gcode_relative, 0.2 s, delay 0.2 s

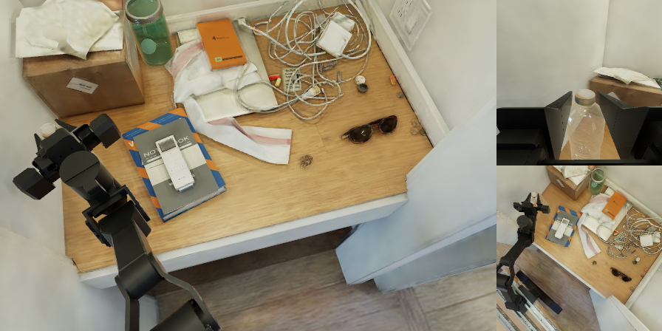R 541 310 202, 81 58 -1, 58 -81 -1, 36. Camera 148 7 775, 42 -7 -91, -17 -99 0

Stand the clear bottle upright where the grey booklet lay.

G91 G1 X-0.5 Y-0.4 Z0.6 A0.0 B0.0 C0.0 S63.4
